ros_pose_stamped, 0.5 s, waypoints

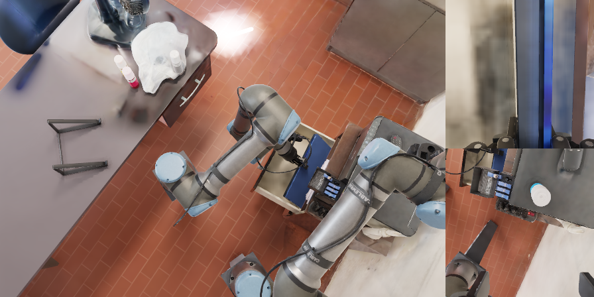R 492 -244 1112, -13 -11 -99, 67 -74 0, 87. L 536 -16 414, 33 -69 -65, 28 -58 76, 27. Camera 32 -33 2105, 13 19 -97, 82 -57 0
right_pose: {position: {x: 0.4923, y: -0.2437, z: 1.1115}, orientation: {x: 0.930, y: 0.357, z: -0.080, w: 0.029}}
right_gripper: {position: 0.0872}
left_pose: {position: {x: 0.5363, y: -0.0156, z: 0.4144}, orientation: {x: 0.885, y: 0.203, z: 0.092, w: 0.410}}
left_gripper: {position: 0.0265}

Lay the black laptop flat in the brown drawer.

right_pose: {position: {x: 0.4924, y: -0.2438, z: 1.1114}, orientation: {x: 0.930, y: 0.357, z: -0.081, w: 0.029}}
left_pose: {position: {x: 0.5365, y: -0.0157, z: 0.4089}, orientation: {x: 0.885, y: 0.202, z: 0.094, w: 0.410}}
left_gripper: {position: 0.0000}
